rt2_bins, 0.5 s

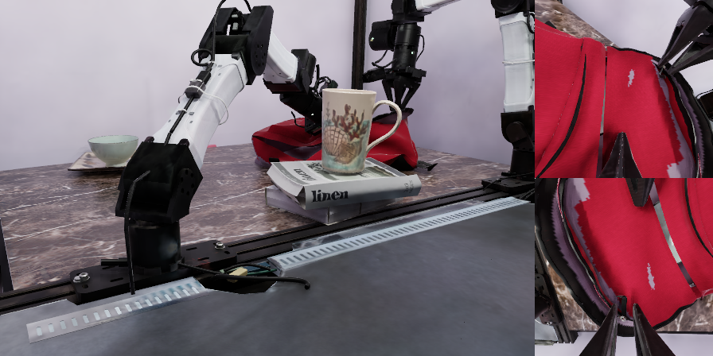R 303 -320 144, -7 20 -98, 99 -9 -9, 22. L 330 -181 96, 1 -86 -50, -82 -29 49, 0. Camera -552 563 269, 83 -49 -25, -51 -86 -1

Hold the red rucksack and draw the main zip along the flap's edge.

0 127 129 121 128 127 127 198 128 128 128 128 128 128 255
